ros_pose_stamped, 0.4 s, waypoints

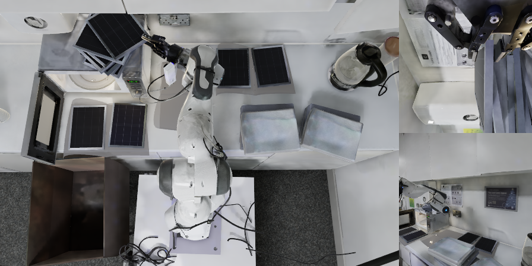R 634 215 356, 45 89 2, 0 2 -100, 34. Camera -14 3 1410, 25 -1 -97, 3 -100 2
pose: {position: {x: 0.6344, y: 0.2145, z: 0.3560}, orientation: {x: -0.680, y: 0.164, z: -0.164, w: 0.695}}
gripper: {position: 0.0335}

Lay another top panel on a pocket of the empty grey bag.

pose: {position: {x: 0.6483, y: 0.2268, z: 0.3512}, orientation: {x: -0.686, y: 0.169, z: -0.171, w: 0.687}}
gripper: {position: 0.0328}
